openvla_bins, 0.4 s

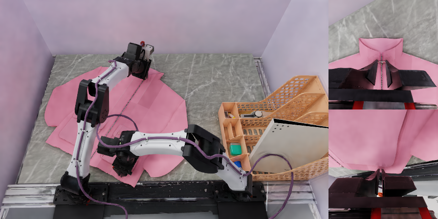R -169 251 906, -15 47 87, 89 44 -9, 7. L -101 -176 1151, 32 -12 94, 90 36 -25, 25. Camera 937, 2 -52 -86

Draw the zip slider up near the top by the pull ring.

128 128 128 128 128 128 0 129 125 129 129 128 127 0
